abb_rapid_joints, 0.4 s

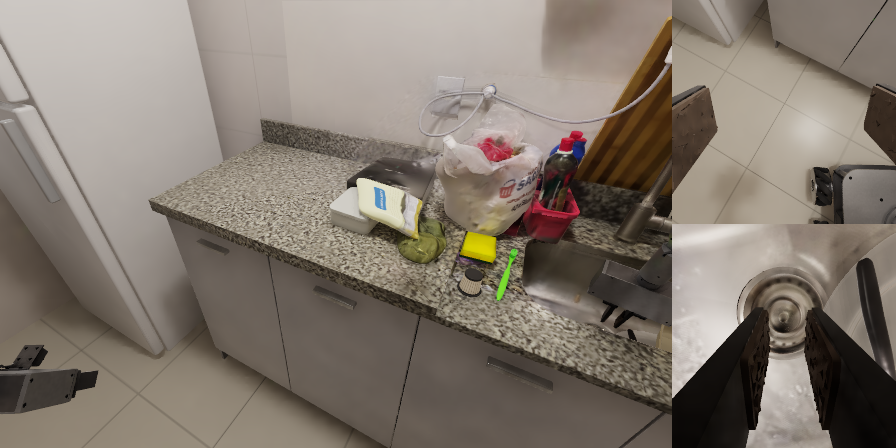R joints 111 -47 -97 -73 57 82 48, 579 -664 77, 18 -15 -97, -64 -76 0, 17. L joints 111 117 -80 -145 12 88 -7, 367 459 196, 56 4 -83, 3 -100 -3, 78. Torso joints 199. Base. Camera 81 -1 716, 82 0 -58, 0 -100 -1
T_ROB_R: MoveAbsJ [110.8,-46.6,-96.7,-73.2,57.3,81.8,47.6], vmax, fine, tool0;
T_ROB_R: g_MoveTo 17.4;
T_ROB_L: MoveAbsJ [111.1,116.9,-80.5,-145.2,12.1,87.6,-7.2], vmax, fine, tool0;
T_ROB_L: g_MoveTo 78.0;
Set_torso [199.0];
Set_base [0.0,0.0,0.0];

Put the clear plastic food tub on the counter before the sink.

T_ROB_R: MoveAbsJ [104.7,-48.7,-90.7,-80.2,48.2,85.2,47.4], vmax, fine, tool0;
T_ROB_R: g_MoveTo 16.1;
Set_base [0.0,0.0,0.1];
